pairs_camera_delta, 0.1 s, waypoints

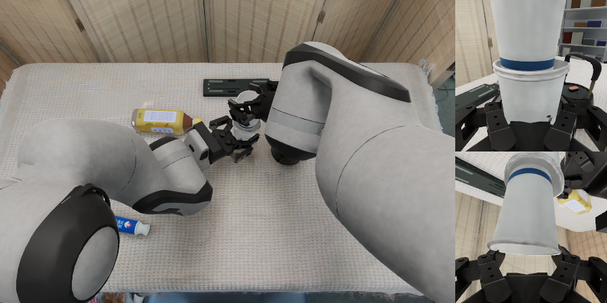R 37 -136 747, -57 -37 73, -75 60 -28, 62. L 58 -64 859, 82 -45 36, 56 76 -33, 58. Camera 856, 0 -39 -92

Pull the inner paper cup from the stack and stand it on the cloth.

R: position x=-1 y=-4 z=-36 rotation rx=-0.3 ry=-0.2 rz=+0.4 grip=+1 | L: position x=+0 y=+0 z=+1 rotation rx=+0.1 ry=+0.0 rz=+0.3 grip=+1
